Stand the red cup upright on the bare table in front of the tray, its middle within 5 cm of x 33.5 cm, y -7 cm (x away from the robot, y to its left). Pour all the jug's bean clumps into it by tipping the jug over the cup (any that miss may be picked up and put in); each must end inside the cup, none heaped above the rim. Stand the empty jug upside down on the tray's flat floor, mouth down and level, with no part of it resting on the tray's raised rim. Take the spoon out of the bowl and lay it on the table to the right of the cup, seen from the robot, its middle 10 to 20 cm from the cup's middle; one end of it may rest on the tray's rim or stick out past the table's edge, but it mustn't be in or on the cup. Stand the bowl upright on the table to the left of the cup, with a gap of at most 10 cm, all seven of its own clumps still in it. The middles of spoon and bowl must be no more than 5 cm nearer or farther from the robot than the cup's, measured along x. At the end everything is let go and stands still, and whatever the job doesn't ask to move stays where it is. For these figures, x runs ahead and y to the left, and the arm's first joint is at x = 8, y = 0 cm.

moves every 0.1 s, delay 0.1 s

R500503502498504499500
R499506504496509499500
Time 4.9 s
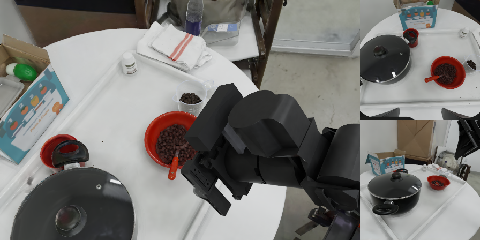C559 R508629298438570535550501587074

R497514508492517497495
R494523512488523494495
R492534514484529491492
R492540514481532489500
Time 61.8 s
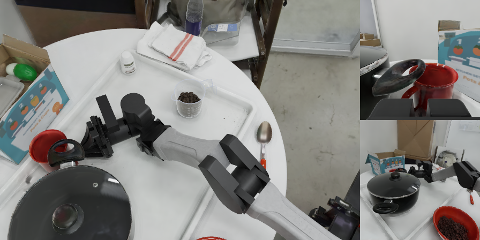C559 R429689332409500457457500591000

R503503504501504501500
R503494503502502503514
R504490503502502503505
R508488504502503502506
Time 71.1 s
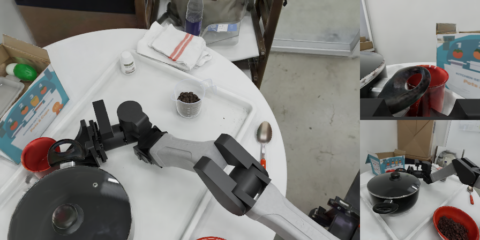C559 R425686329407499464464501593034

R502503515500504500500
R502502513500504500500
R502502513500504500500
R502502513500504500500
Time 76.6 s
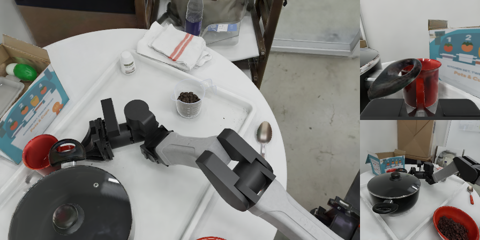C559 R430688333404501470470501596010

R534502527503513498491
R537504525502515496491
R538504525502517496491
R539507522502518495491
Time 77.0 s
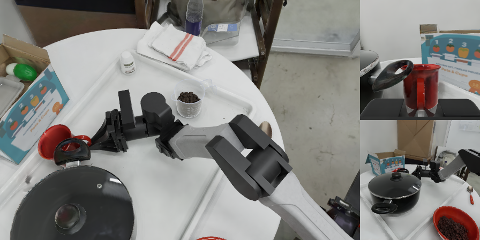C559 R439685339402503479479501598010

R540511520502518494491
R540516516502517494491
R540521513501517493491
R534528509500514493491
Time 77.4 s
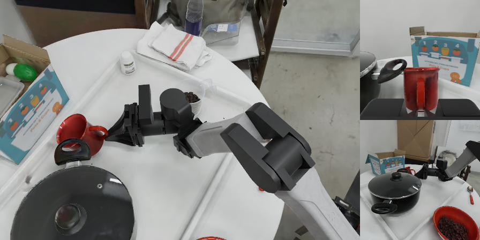C559 R450681344400505492492499600010

R529535506498512493491
R523543504497510492491
R521548502495508491491
R519548501494507491491
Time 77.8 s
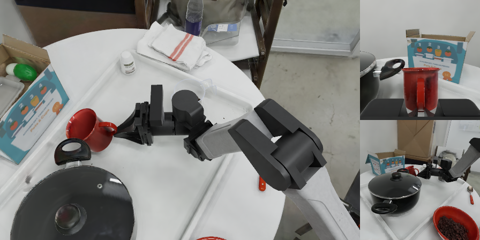C559 R455680345400504498498495600010

R517547501494507491491
R517547501494507491491
R517549500493507490491
R517549499493507490491
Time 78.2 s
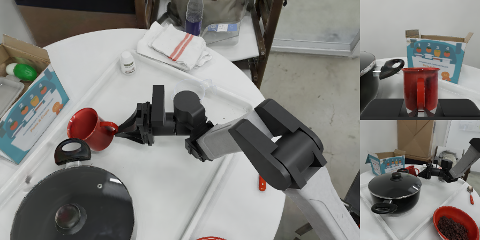C559 R455679346400503499499494600010

R516549499493506490491
R516549500493506490522
R514544500493505491522
R511539499493504492521
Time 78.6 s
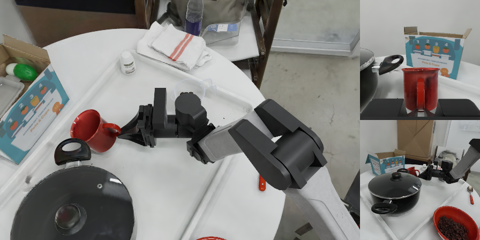C559 R457682346400505502501494600020

R509536496493502493500
R506531493493501493500
R503520494495500495500
R500506497
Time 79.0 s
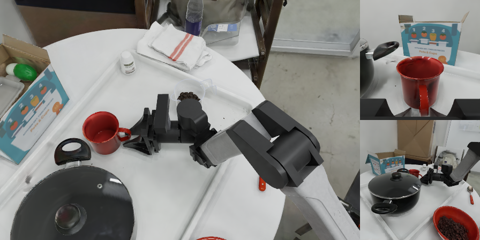C559 R460691346401511505505499600032

R498496499
R500494499
R502493498501499499500
R510491498499499496500
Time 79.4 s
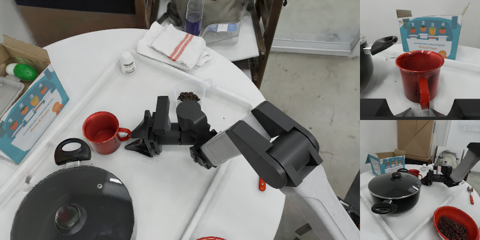C559 R460693346401513505505501600032

R517488499498500494500
R522484500495506488500
R523480504493510484500
R518474507493516481500
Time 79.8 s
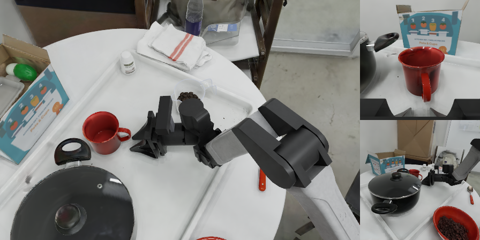C559 R465693345402521507507503600032

R513468509493519479500
R509465508494521478500
R506465503494521477500
R501465503494520477500
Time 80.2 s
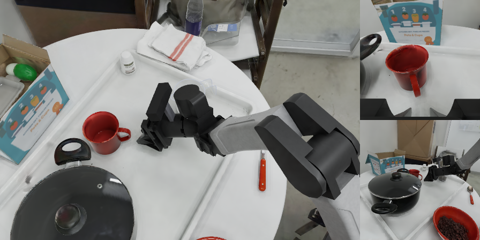C559 R470687347412542521526507596032

R499464504494521477500
R496464507494521479500
R494465507495521481500
R490469506496517486505
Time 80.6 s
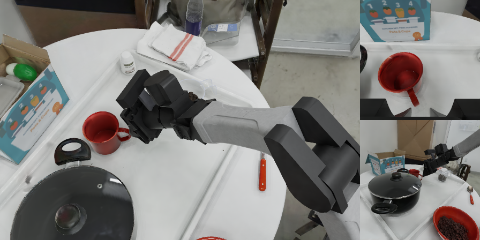C559 R466678349427560533543503590032

R489479505496514488505
R492496502495510491505
R495506499495507493500
R500509496495505495500
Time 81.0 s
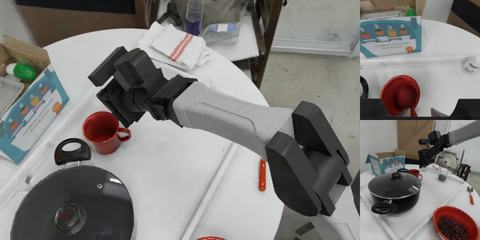C559 R460667353436565541553499585036

R500505496497503498500
R497498498
R494494499
R494493499
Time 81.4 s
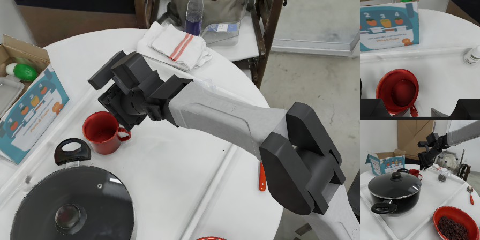C559 R462671352440569540555498584036

R493493499
R494493499
R494494499
R496496500
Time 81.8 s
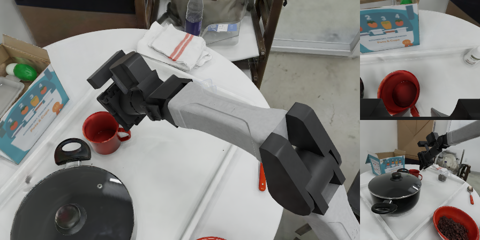C559 R461670352440569541555499583036

R498498501
R500498502
hold
hold
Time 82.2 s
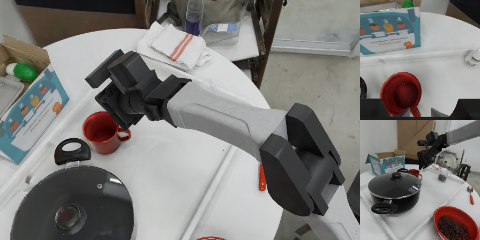C559 R460669352439568541555500583036

hold
R499502502
R497505502499500499500
R490509506
R484513510
R482520511
R482526509499500498500
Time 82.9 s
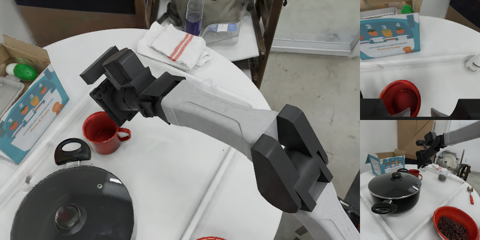C559 R455669356438566542556500583036

R487528504498500497500
R492528500498499497500
R496522498498499497500
R499515497
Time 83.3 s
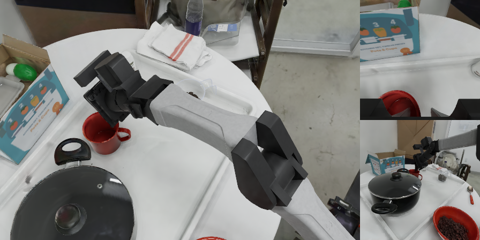C559 R451677359439567541556499583036

R499507498
R499503498
R499502498
R500503497
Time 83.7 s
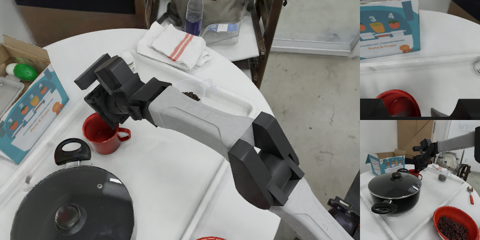C559 R451679359439568541556500583036

R500504497
R500504497
R500504497499500499464
R500504498499500499464
R500504498500500499477
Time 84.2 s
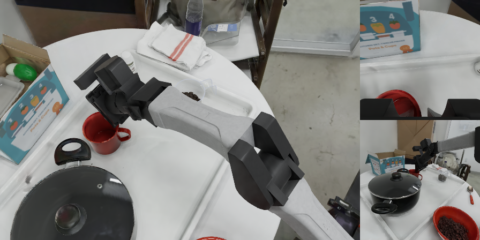C559 R450679358439568541555500583014

R501503499
R502504500
R501503500
R503501499
R504498499
R509489498
R513480498
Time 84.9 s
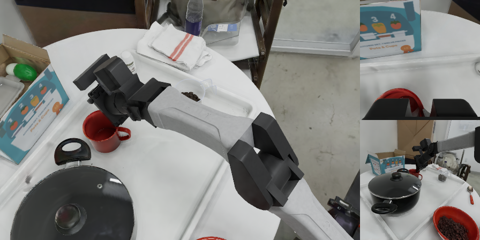C559 R450679358439568541555500583004

R527467496500500500496
R539453496500501501496
R551446489501502502496
R555439490504503505497
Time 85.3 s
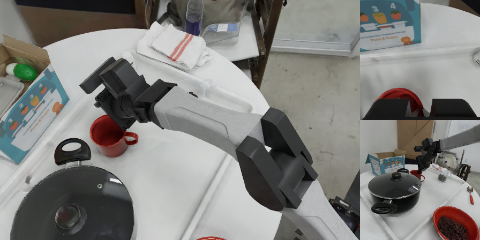C559 R458678353442572539556500583004

R559440484506503507497
R554440482508503509497
R552447479509502510497
R551455478509502510497
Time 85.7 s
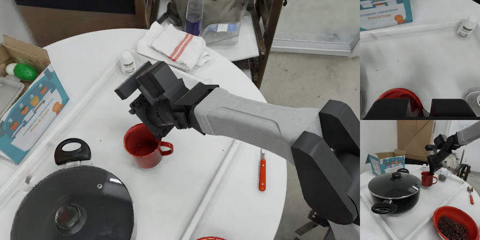C559 R481672343448577538559500580004

R555464477508503509497
R557470476507503508497
R557473476507503507497
R556474475507502507497
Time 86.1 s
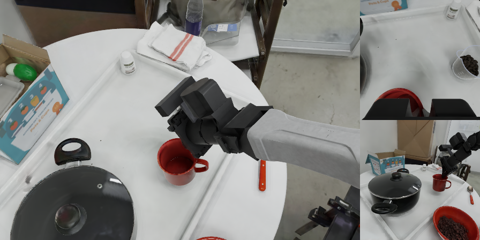C559 R502670331450577540563500578004

R554478474507501508497
R554483473506500508497
R552491474506500508497
R549497474506500507497
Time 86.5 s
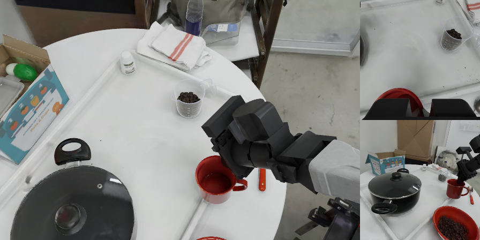C559 R523669320452577543566500575004

R537502480507499507497
R526504488508499507497
R511506498508498507497
R500506506508498507497
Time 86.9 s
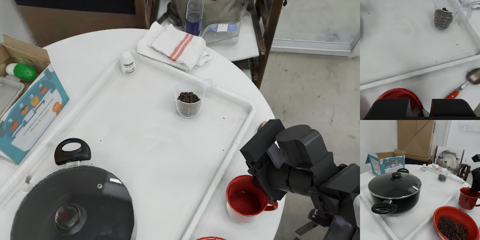C559 R539675311453576544568500573004

R494503509508498507497
R492503510507498507497
R493501508506498506497
R496501505504499505497
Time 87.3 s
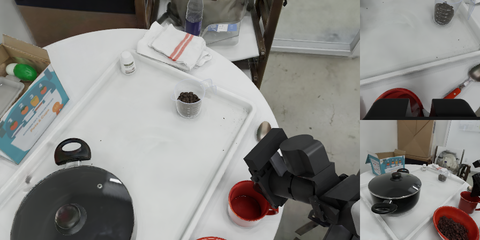C559 R539679311451575545568500573004

R499500503503499503497
R501500501502499502497
hold
hold
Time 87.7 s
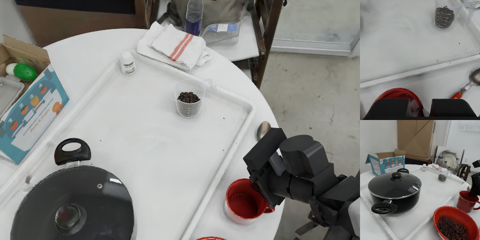C559 R538680312449573546567500574004

hold
hold
hold
hold
hold
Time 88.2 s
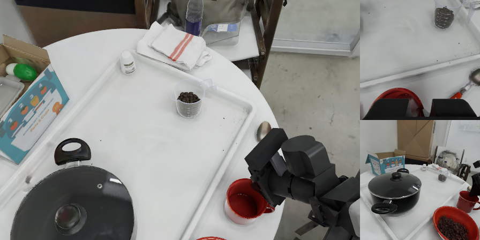C559 R538680312449572546567500574004

hold
hold
hold
hold
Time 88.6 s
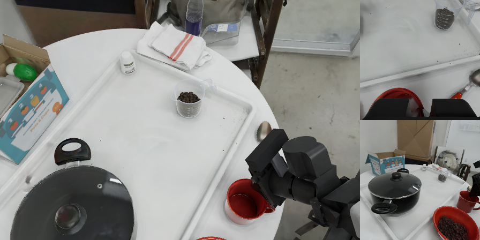C559 R538680312448572547567500574004

R500499500500501500523
R500499500500501500523
R500499500500501500520
hold
hold
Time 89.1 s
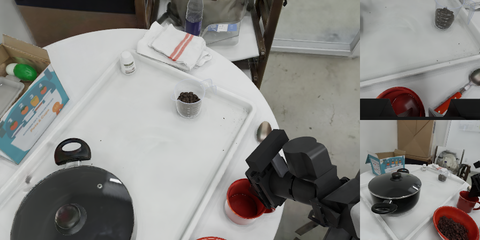C559 R539680312448572547567500574026

hold
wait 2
R501496500500502500500
R503492499499504500500
R499477508503508503500
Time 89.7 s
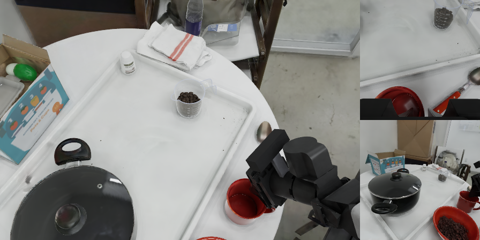C559 R539679312449572547568499574025

R495464517507511505500
R475459538512515509515
R458460554515517511515
R445472563515518512523
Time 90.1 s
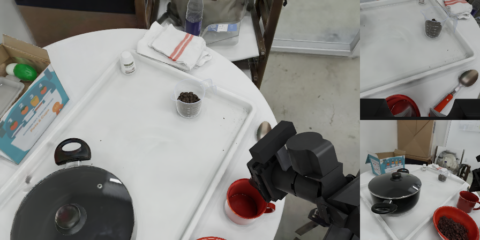C559 R537672316452567556574497567038

R442479567515518512512
R442482568516518512521
R443481569517518513510
R450487567518517514514
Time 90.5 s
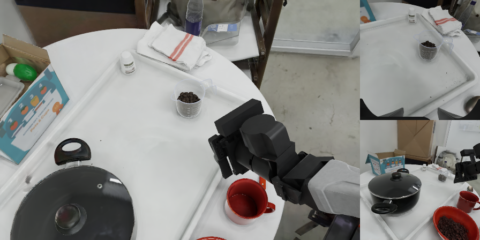C559 R521671333458560568583495556065

R458496563517516514500
R472511556515514513500
R481521550513513511500
R487523541511510509500
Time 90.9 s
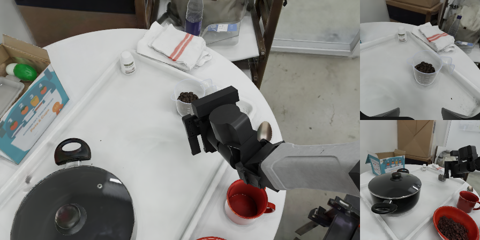C559 R510676349464548580590495543074

R490520536510509508500
R493510530508507507500
R495505525507505506500
R495498518506503506500
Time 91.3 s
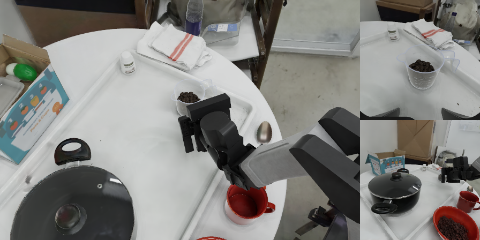C559 R509686356469544584593495537074

R495496514504502505500
R495497510503502504500
R496498509503502503500
R497499509502501503500
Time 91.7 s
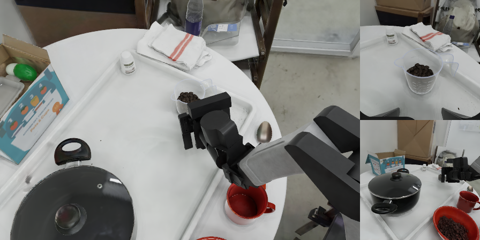C559 R508685358469541586594496535074

R496499508502501503500
R497500506
R498500504
R499500502
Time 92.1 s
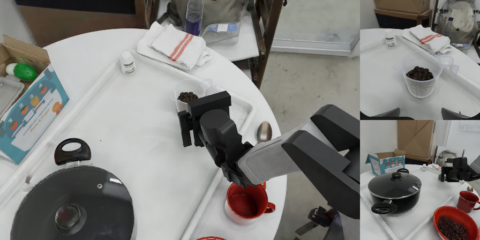C559 R508685359469539587594498534074

hold
hold
hold
hold
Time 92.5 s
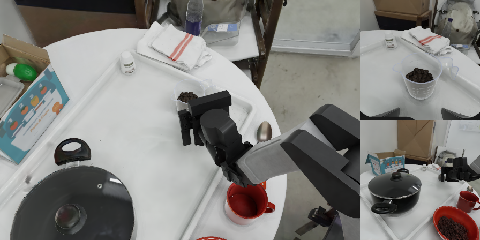C559 R508685360469538587594498534074

hold
R499501502
R497501504501499500500
R495503511502499500500
R494506516503499501500
R493507522504499501500
R493507525505499501500
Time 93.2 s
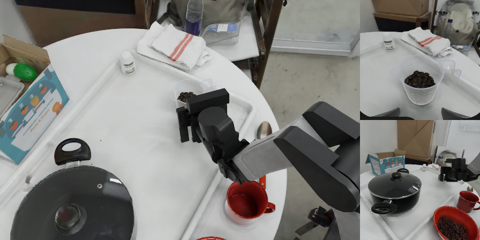C559 R506686364470537588594499533074

R492504525506498500500
R492502523506498500500
R492500520506498500500
R492500518505498500500
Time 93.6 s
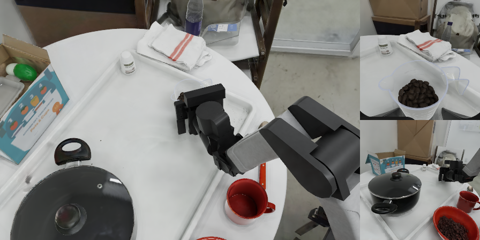C559 R504689372470532590595499532074

R494500514504498500500
R495501512504498499500
R497501508503498499500
R498501506
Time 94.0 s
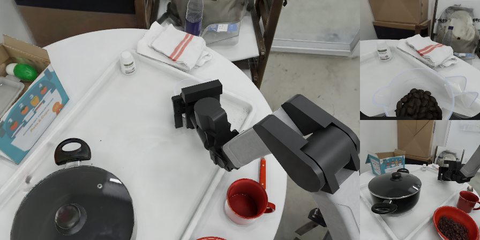C559 R502689377469528591595500532074

R499501502
hold
hold
hold
R500501500501499498471
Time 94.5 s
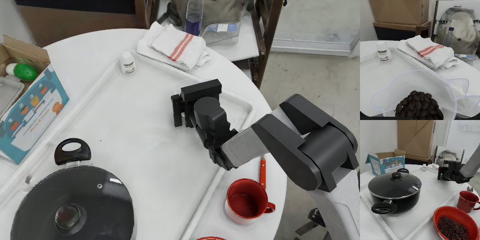C559 R502690378469527591594500533074

R500501500500499499471
R500501500500500499475
R501501500500500499476
R501501500500500499476
